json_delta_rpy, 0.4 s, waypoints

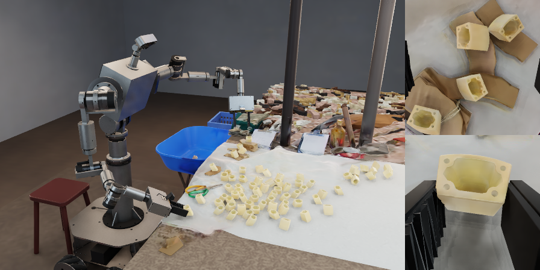R 430 -440 31, 73 49 -48, 58 -82 3, 33. L 482 317 179, 17 -36 -92, -90 -43 1, 72. Camera 967 -1676 858, -32 88 -34, 94 34 0

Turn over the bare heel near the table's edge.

{"right": {"position": {"x": 0.3, "y": 0.1, "z": -4.4}, "rotation": {"roll": 0.1, "pitch": -0.2, "yaw": 0.0}, "grip": 0.00}, "left": {"position": {"x": 1.4, "y": 2.3, "z": -0.8}, "rotation": {"roll": -0.3, "pitch": -0.3, "yaw": -0.1}}}
